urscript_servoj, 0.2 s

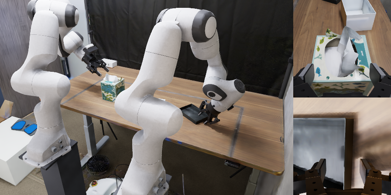R joints -10 24 -9 -132 69 141 -95, 509 -351 33, 29 47 -83, -41 -72 -56, 46. L joints 12 26 17 -110 -53 94 98, 533 321 172, -1 -82 -57, -100 1 1, 74. Camera -606 -544 764, 79 38 -48, 44 -90 0
servoj([-0.1808, 0.4133, -0.1600, -2.2970, 1.2098, 2.4532, -1.6511]) # right
rq_move(116) # right
servoj([0.2075, 0.4598, 0.2952, -1.9125, -0.9228, 1.6333, 1.7187]) # left
rq_move(32) # left

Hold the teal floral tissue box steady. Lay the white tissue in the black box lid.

servoj([-0.3028, 0.4358, -0.1817, -2.2771, 1.2339, 2.2598, -1.7774]) # right
